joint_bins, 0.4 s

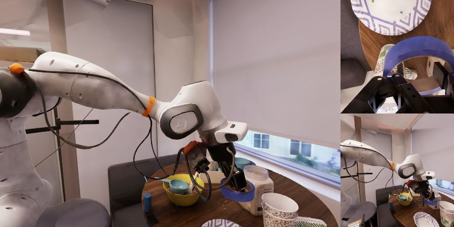R joints -11 -5 -9 -118 -1 137 1, 588 -214 158, 37 -11 -92, 33 95 2, 48. Camera 203 -564 437, 42 90 -10, 90 -43 -2

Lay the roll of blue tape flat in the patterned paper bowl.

124 121 125 101 126 148 127 181
